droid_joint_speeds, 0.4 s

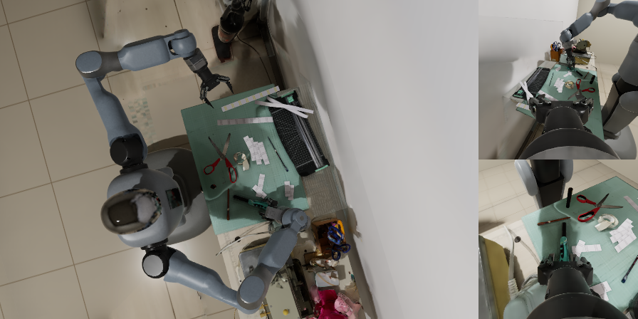R joints -137 -56 79 82 31 30 -66, 414 -152 25, -37 22 -90, 52 86 -1, 51. L joints 122 -11 -90 -100 -51 10 72, 382 326 194, 28 -77 -58, -94 -35 0, 100. Camera 394 23 1987, -1 3 -100, 96 -28 -2

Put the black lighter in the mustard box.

[0.56, 0.14, 0.07, 0.65, -0.02, -0.49, -0.09, 0.49, 0.00, 0.00, 0.00, 0.00, 0.00, 0.00, 0.00, 0.02]
